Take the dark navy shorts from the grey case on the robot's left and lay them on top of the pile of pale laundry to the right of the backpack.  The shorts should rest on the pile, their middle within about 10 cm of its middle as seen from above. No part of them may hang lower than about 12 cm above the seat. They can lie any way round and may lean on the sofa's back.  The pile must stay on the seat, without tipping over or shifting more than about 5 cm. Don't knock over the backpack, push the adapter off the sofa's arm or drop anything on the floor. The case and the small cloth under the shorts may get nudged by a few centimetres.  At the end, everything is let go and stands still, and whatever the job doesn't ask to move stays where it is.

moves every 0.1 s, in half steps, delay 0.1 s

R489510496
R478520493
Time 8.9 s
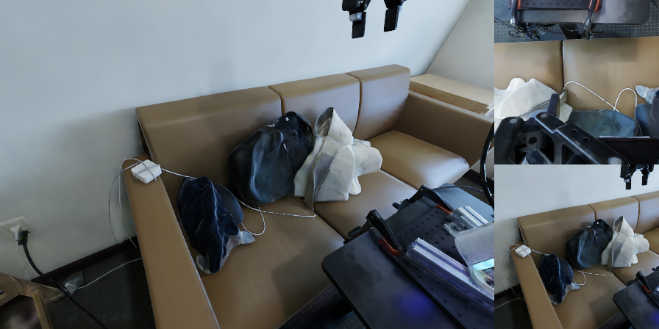C542 R562517361523594477412510453089e631437294

R457538484503500503500
R438554477
R416574465504504507500
R401588456505506509500
R393598453506506510500
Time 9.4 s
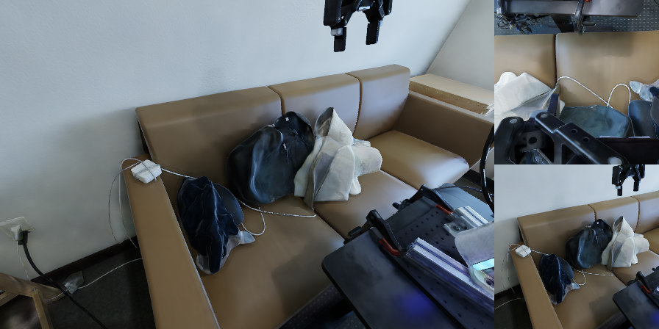C542 R553524359521595479413509452089e628438297

R391600454506508510500
R391600454508508512500
R390600456506508513500
R390598456506508513500
R390598456508508515500
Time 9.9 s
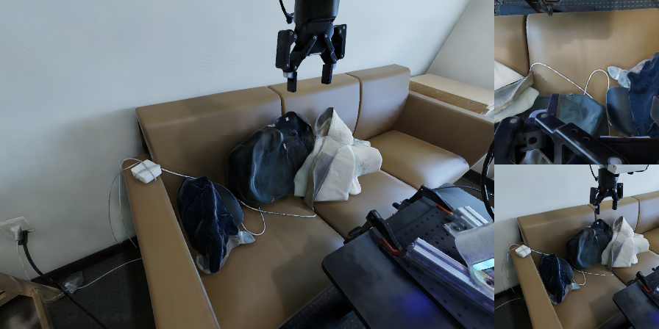C542 R532542351514598484411505454089e621439302

R391600457509508513500
R392600459509508513500
R395602462511508512500
R396604463511506512500
R398608465509506511500
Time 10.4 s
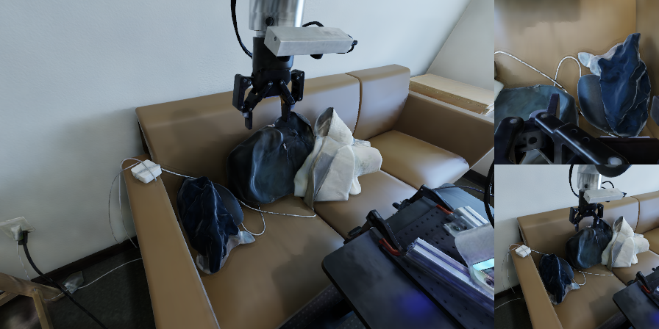C542 R512561343503599489410498457089e610444310

R396610466509506511500
R397614467508506509500
R397618470508506509500
R404626475507506508500
R411632480505506506500
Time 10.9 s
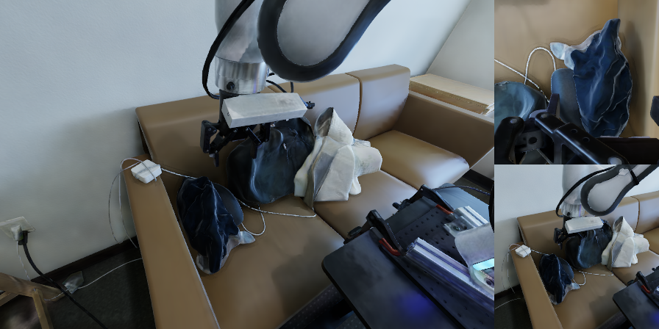C542 R495581336496600495409494459089e596453317

R425628484504504505500
R436622487
R449608494
R458596497
R467574502
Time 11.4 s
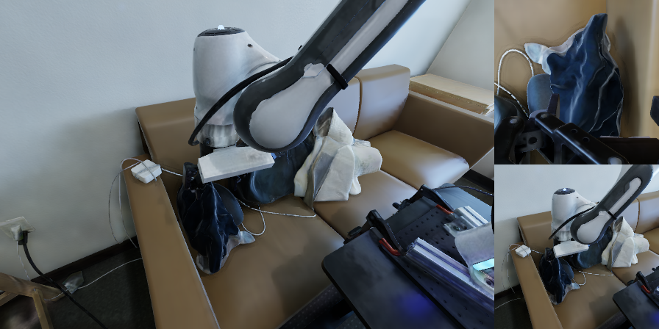C542 R484603331493600495409492460089e582466322

R473556502
R480534504
R485516508
R490504506
R494500508
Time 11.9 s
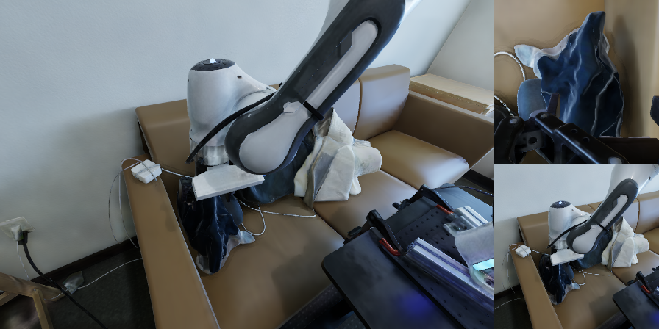C542 R481612330493600495409492460089e576474323

R495500507
R497500505
R498502504
hold
hold
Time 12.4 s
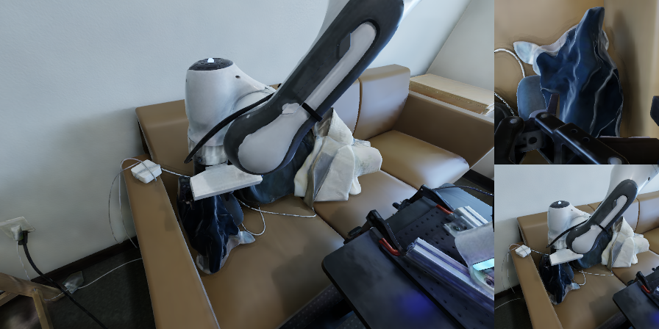C542 R480612331493600497409492460089e576474323

hold
hold
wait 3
R503528492
R505556482499502498500
R507572478
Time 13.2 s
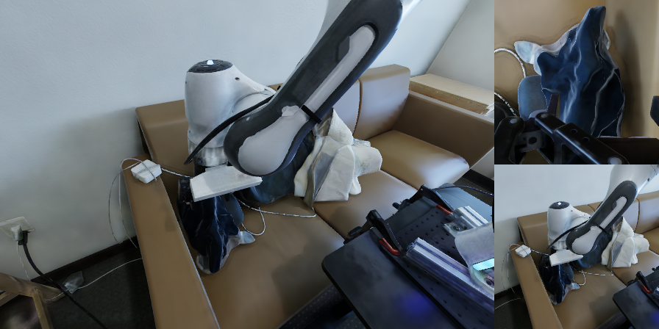C542 R481614331494600497408493461089e575475322

R503586473498504501494
R502592475500504503494
R499584480
R496588483
R492588485
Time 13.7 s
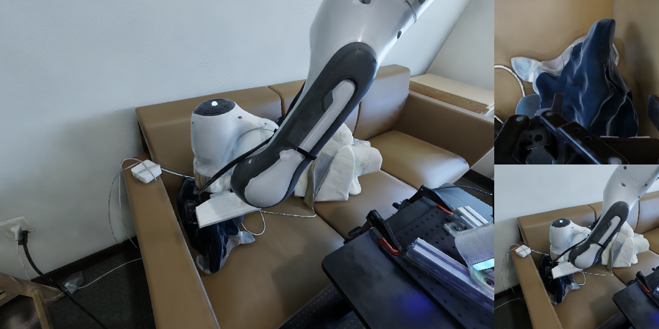C542 R483629326495600497408494462083e570483322

R492582488
R489578491
R489568494
R487558498
R489538499
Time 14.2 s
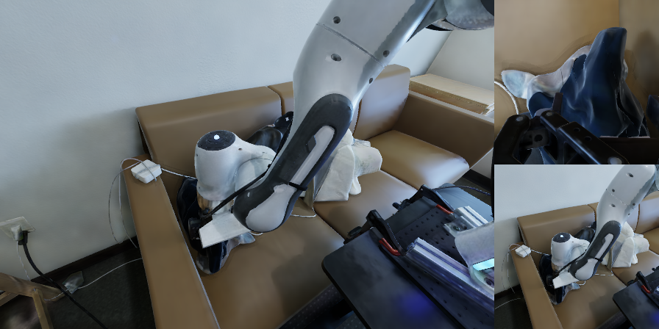C542 R484644324495600497408494462083e565493321

R487530501
R489524499
R490522501
R492522499
R493522498
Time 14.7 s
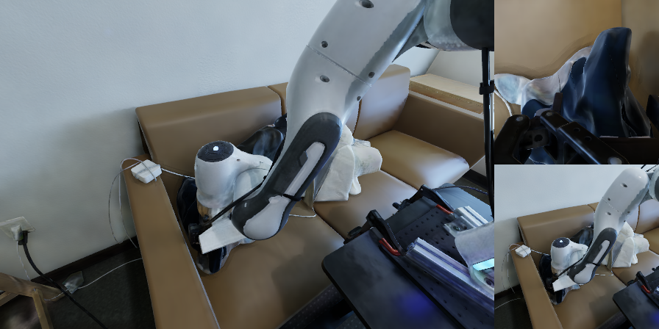C542 R483649324495600497408494462083e563498321

R493522498
R493522498
R493518498
R494512500500502503460
R494506500500502503460
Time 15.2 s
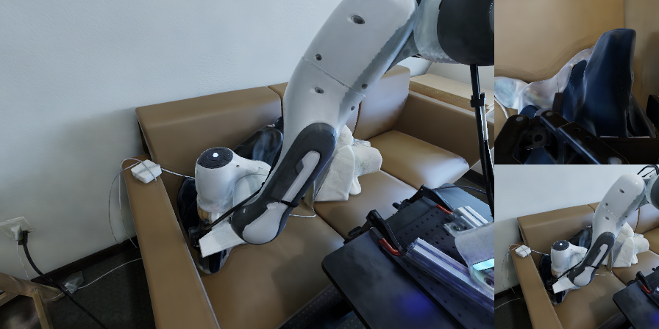C542 R483653324495600497408494462081e562501320

R496502501500502503460
R496502501500502503460
R497504505500502503460
R495504507500502503460
R497504508500502503460
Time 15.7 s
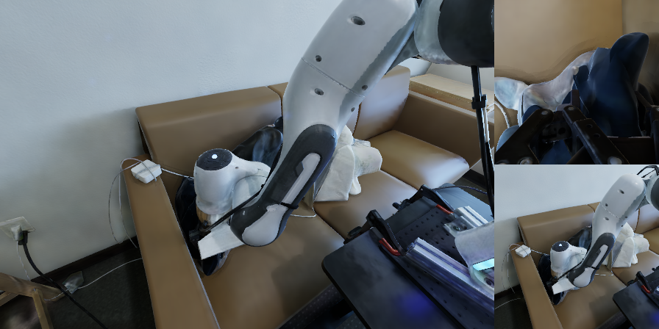C542 R482653322495600497407494463053e562502320

R495506510500500503460
R495506510500500503460
R495506510500500503460
R498508513500500503460
R498508513500502503460
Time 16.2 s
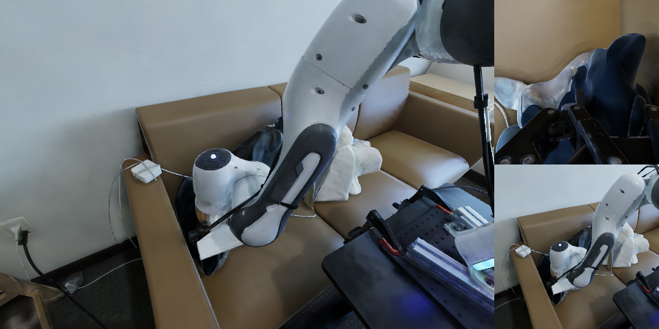C542 R482652322495600497407494463045e562501319

R498508513500502503460
R498508513500502503460
R498508513
R498508513
R498508513
R498508513
R498508513
R498508513
R498508513
R498508513
R498508513
R498508513
R498508513
R498508513
R498508513
R498508513
R498508513
R498508513
R498508513
R498504513
R498498513
R498494513
R498488513
R496484514
R496478514
R496474514
R496470514
R496466514
R496462514
R495458515
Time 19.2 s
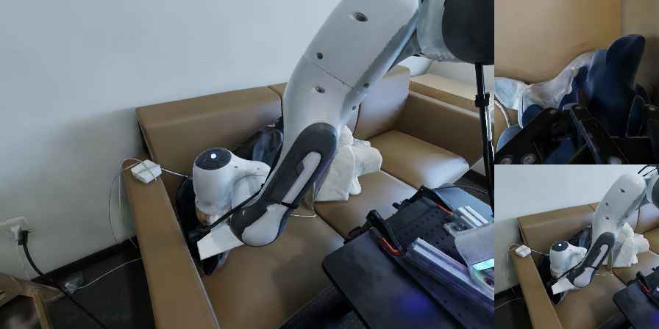C542 R482652322495600497407495463042e562501319

R495454515
R492452515
R492450515
R491442514
R489436512
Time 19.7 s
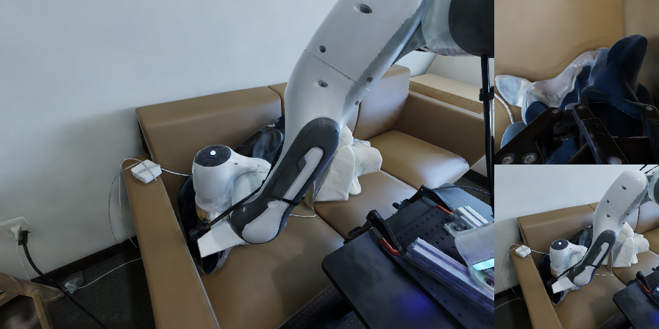C542 R483650323496600497407495463039e563499320

R491420511
R491408508
R492386507
R498372504
R503348503
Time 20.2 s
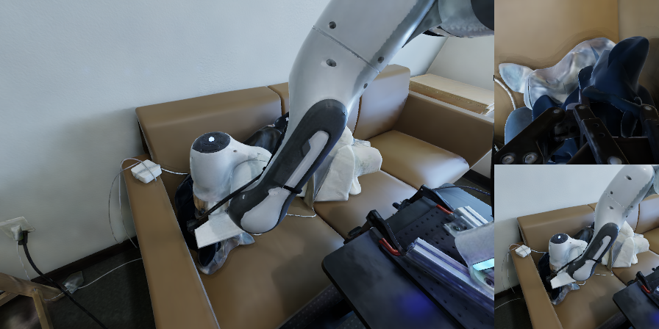C542 R481642325495600499407495463037e565493320

R508330503495500504464
R515318505496500501466
R521356500496498501466
R528358499494496500466
R537360497494496500490
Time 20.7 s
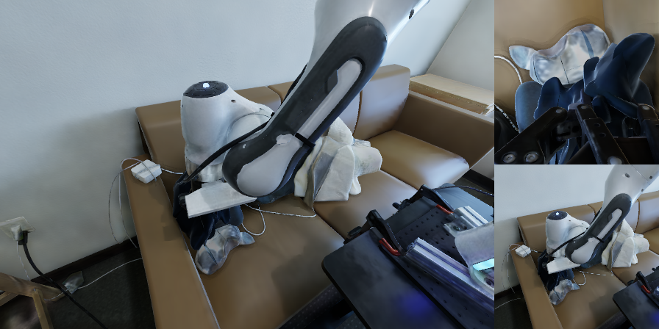C542 R479618328493600499407493465034e573477320

R543350500495496497490
R548338506495496497490
R552330508496496495490
R548374503497496497490
R544420496496496498490
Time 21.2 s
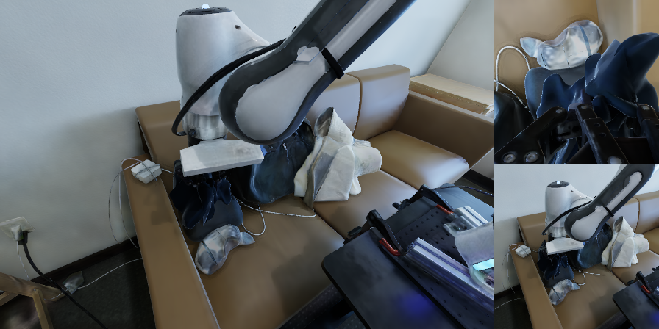C542 R480593331493600499407493465034e582464318

R539464487496496498490
R534488484495496497490
R528494486495496497490
R522490489494496500490
R518486493
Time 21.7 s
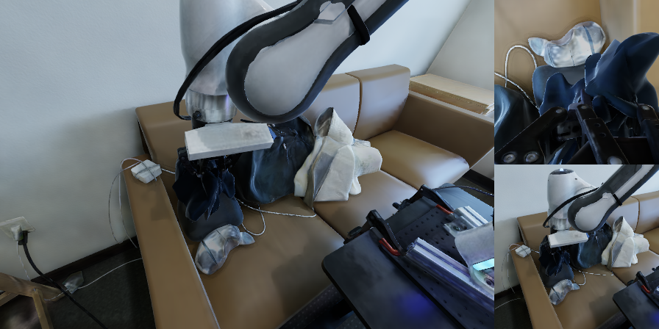C542 R483588331494600498407493464034e587459317

R513484497
R507486499
R504492499
hold
hold
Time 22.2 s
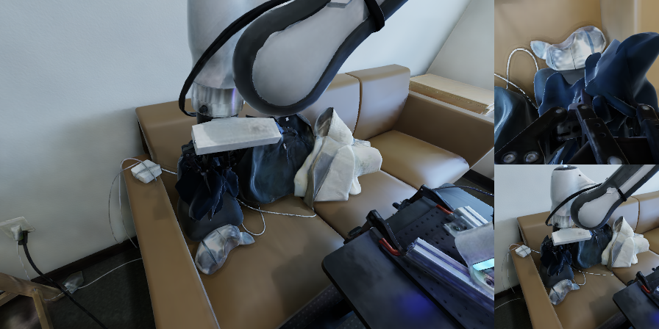C542 R485585330493600497407493463034e589457316

R496504501
R496504501
R494504502
R494504502
R494504502
R494504502
R494504502
R493504501
R502492509
R510482515
R526460527
R541440538
R566410551
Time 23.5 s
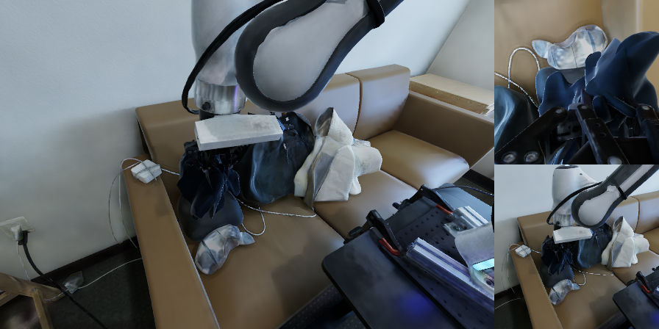C542 R486584333493600496407492464034e591456316

R591388559
R609376564
R619374566
R627384567
R633396567
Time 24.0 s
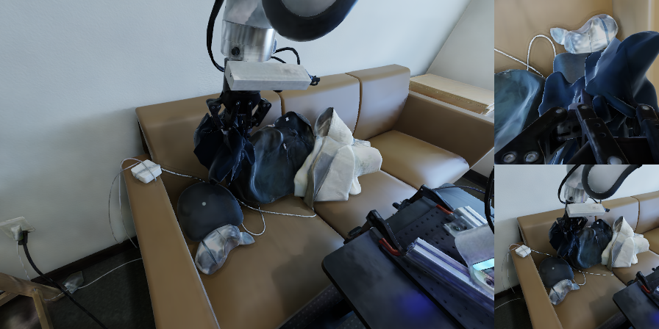C542 R498566346492600496407491464034e604447313

R640416569505498496490
R644432574505496496490
R649454577506494498490
R652468577507494499490
R653480578510492499490
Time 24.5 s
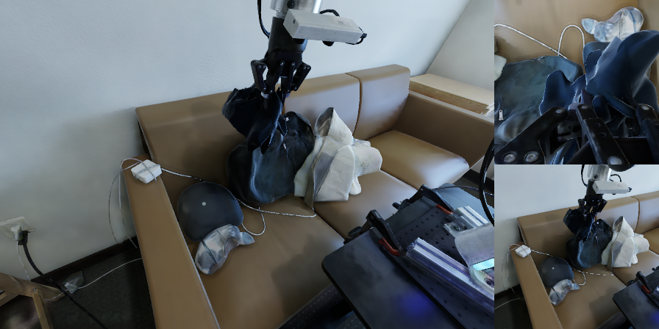C542 R520553362493600497408492462034e618440305

R652488577511492501490
R648490575513490502490
R642492578515490505490
R641492579518490505490
R639492580518488505490
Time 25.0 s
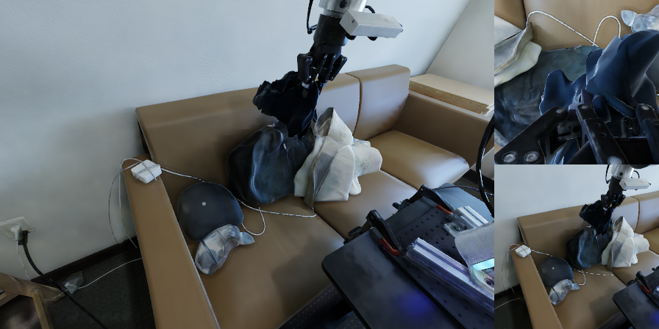C542 R547552379493600502410495457034e628438300

R638490582520488504490
R638490582520486504490
R637490584521486503490
R637490584521484503490
R636492586523484502490
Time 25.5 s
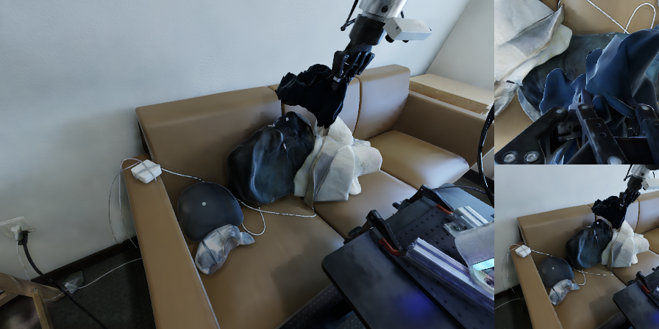C542 R572552396490599509413496451034e634437297

R636492586523484502490
R634492587521486500490
R633492588521486500490
R630492588520486501490
R627494591520486501490
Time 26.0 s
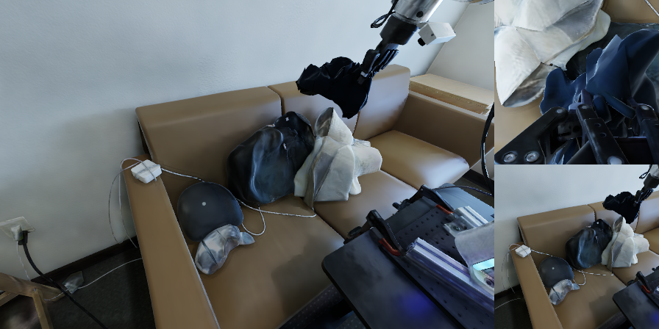C542 R598551412487597519417500444033e638437298

R625500595517486501490
R625502601517486501490
R622522600516488500490
R621544599516490500490
R602582581514490498490
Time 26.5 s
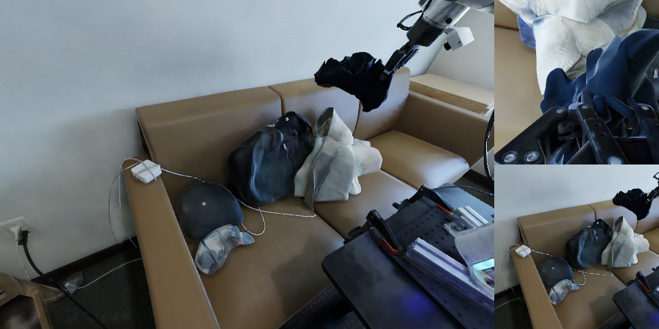C542 R622552426483595526421503438033e640438305

R586614563513490497490
R561634540509492495490
R542642524506494492490
R535636509502496490490
R531630499501498489490
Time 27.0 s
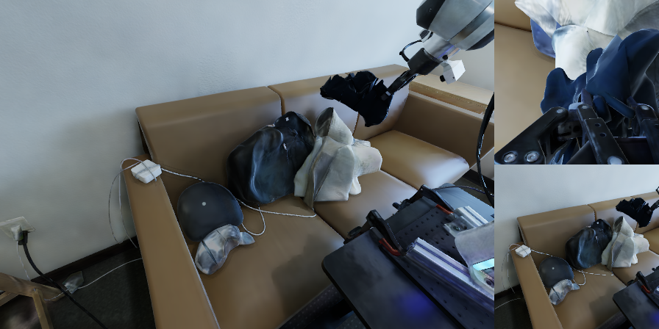C542 R635574431480593530424504435033e633442322

R534624494495498486490
R536620490490498482490
R536610490489498481490
R535602491487500479490
R532592494489500481490
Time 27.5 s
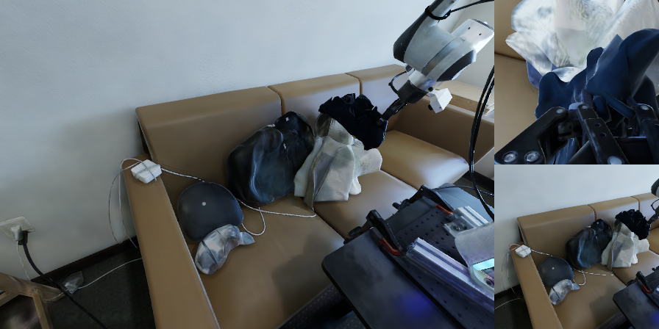C542 R640597426486596523425505434033e628450337

R531584496490500482490
R528574499492500485490
R527564500495500486490
R523552502498502489490
R523544502498502491490
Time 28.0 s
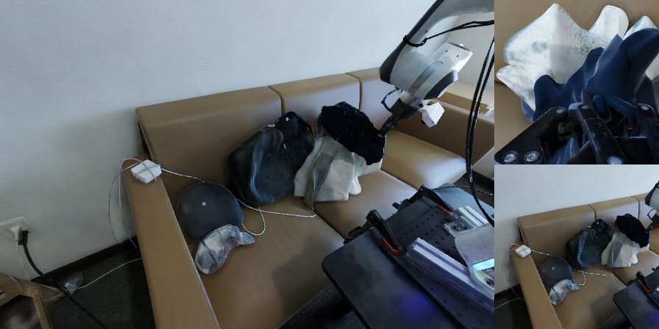C542 R644611422494599516426506433033e624458346

R520528504500502494490
R518516508
R516508510
R516504510
R516504510
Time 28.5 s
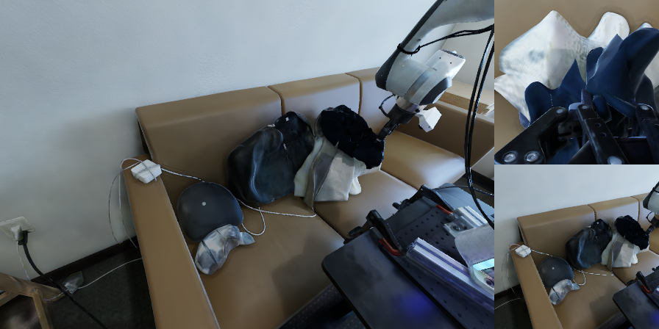C542 R645615421495599514426506433033e624461349

R514504509
R511504506
R507504505
R504502502
hold
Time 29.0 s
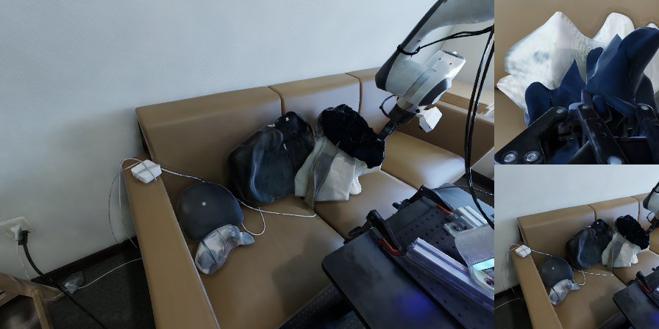C542 R646615422497599515426508433033e624461350

hold
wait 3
R500512500
R500520500
R500522500500500500514
R500518500
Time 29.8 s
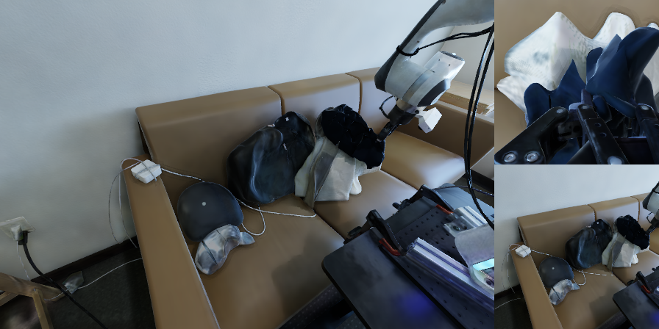C542 R646616422497599516426508434033e625462351

R500514500499500498510
R498510504
R492506507500498500504
R490502506501498502507
R487500503500498503511
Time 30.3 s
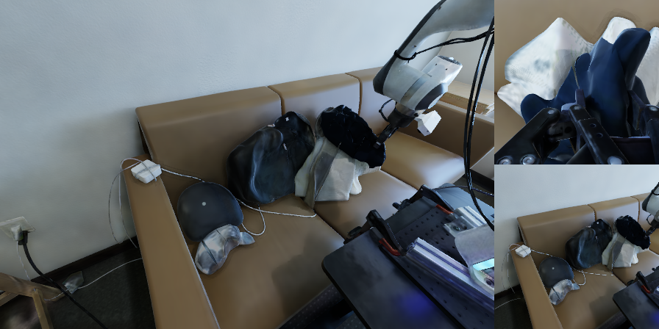C542 R648619422498599515425509435047e625464353

R486498502500496503506
R484498500500496503511
R483498502500496503507
R483498502500496503511
R483496502500496503506
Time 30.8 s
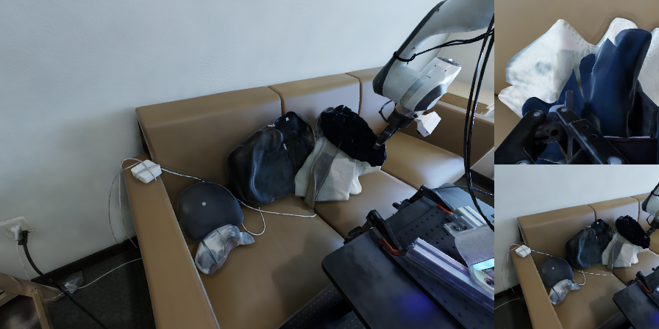C542 R648620422499599515425509435064e625465353

R482496500500496503511
R482496500500496503507
R482496500500496503511
R483498499500496503506
R487498498500496503511
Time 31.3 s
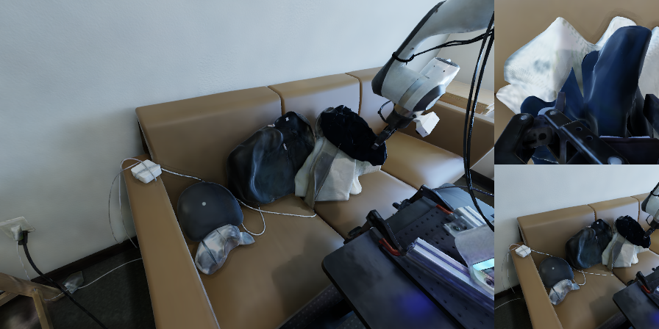C542 R648620423498599515425509434081e625465354

R492498497501498502507
R496488495501498502505
R498478494
R498464491
R496448490
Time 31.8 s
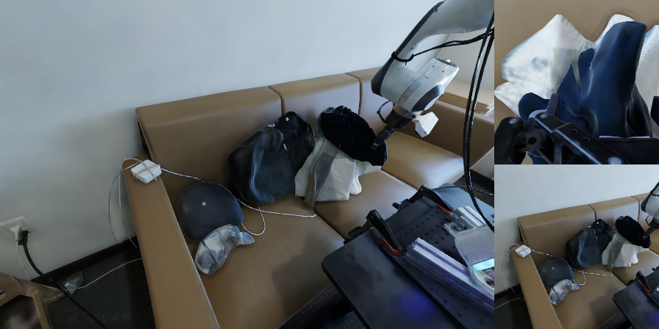C542 R647620423498599516425509434089e625465353

R498422483
R496400474
R505380466495500504500
R515368463495500507500
R539372463494502508500
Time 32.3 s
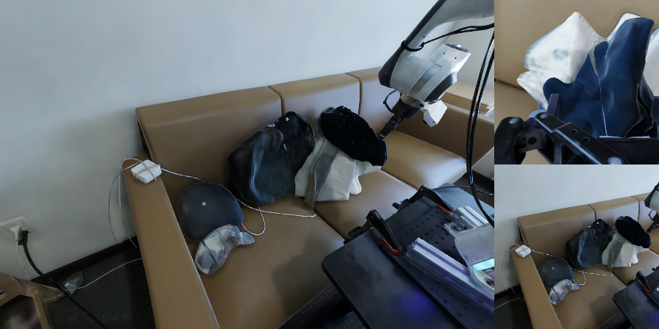C542 R651608426501598518427513433089e625459347

R558382466494502508500
R570396468492502509500
R574406472494502508500
R544436472494502508500
R515460474494502508500
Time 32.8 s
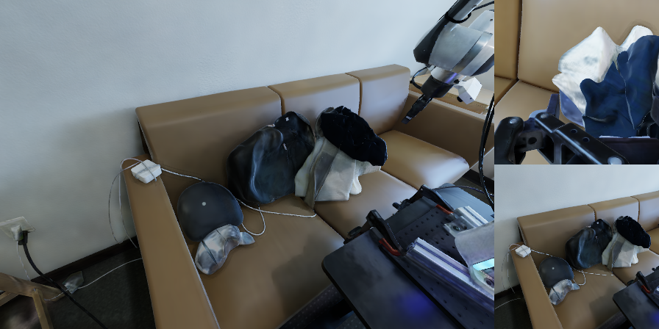C542 R666589426500598518426513434089e631449335

R490482477492500507500
R480494477492500507500
R480496477493500504500
R482496479494500505500
R484494482495500504500
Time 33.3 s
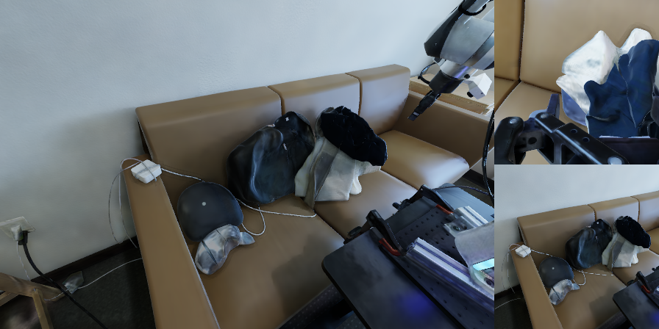C542 R668586425499599517426511433089e633447333

R487494485
R492494488
R496496493
R499498496
hold
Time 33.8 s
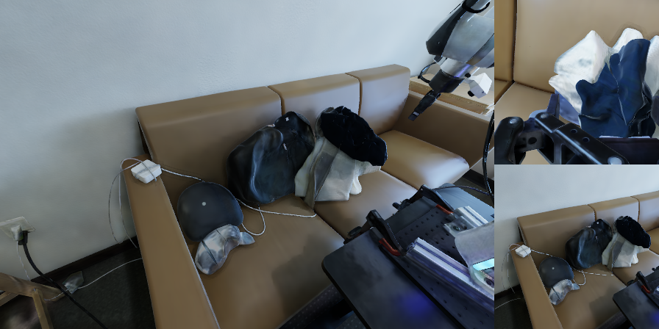C542 R666585423497599516426508433089e633446331

hold
R503502503
R503502503
R503502503
R503502503
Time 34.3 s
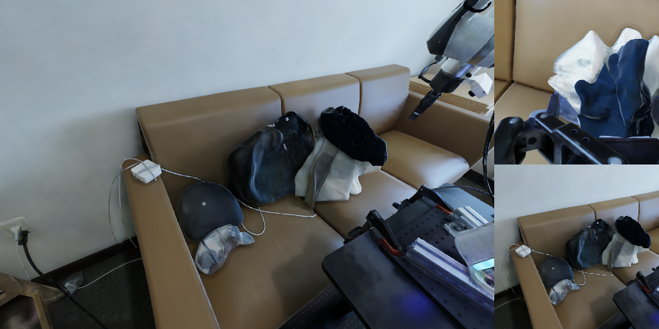C542 R666585422497599516426508433089e633446330

R503502503
R503502503
R503502503
R503502503
R503502503
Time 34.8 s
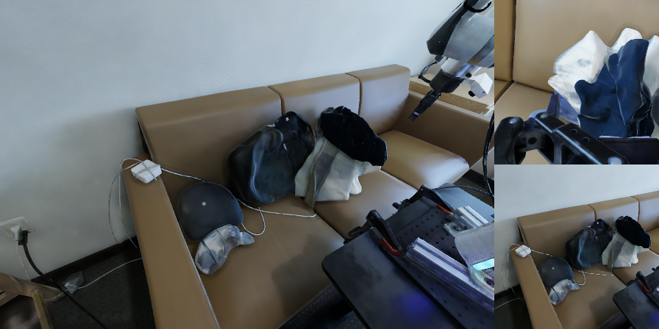C542 R666585422497599516426508433089e633446330

R503502503
R503502503
R503502503
R503502503
R503502503
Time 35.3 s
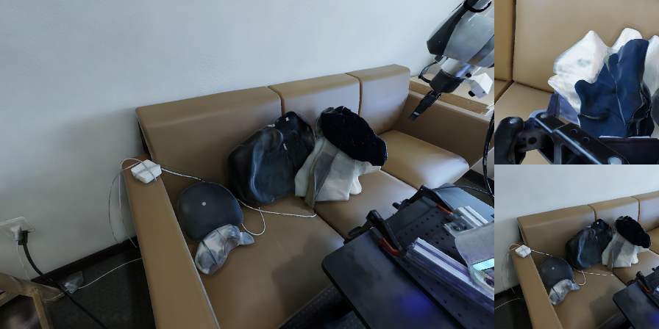C542 R666585422497599516426508433089e633446330

R503502503
R503500503
R503500503
done
